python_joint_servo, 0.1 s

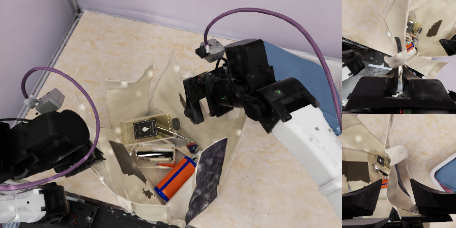R joints 39 95 91 -44 -13 0, 311 -11 233, 36 59 -73, 72 -67 -19, 86. L joints -55 50 73 -85 -20 -91, 119 179 261, 52 -16 -84, 51 -73 46, 7. Camera -11 -4 801, 44 9 -89, 24 -97 2
right.servo_j([0.676, 1.650, 1.591, -0.772, -0.226, -0.003])
right.gripper.move(0.086)
left.servo_j([-0.966, 0.879, 1.268, -1.482, -0.354, -1.581])
left.gripper.move(0.007)

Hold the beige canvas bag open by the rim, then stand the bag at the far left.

right.servo_j([0.670, 1.615, 1.624, -0.811, -0.221, 0.007])
right.gripper.move(0.087)
left.servo_j([-1.021, 0.878, 1.273, -1.514, -0.374, -1.658])
left.gripper.move(0.000)
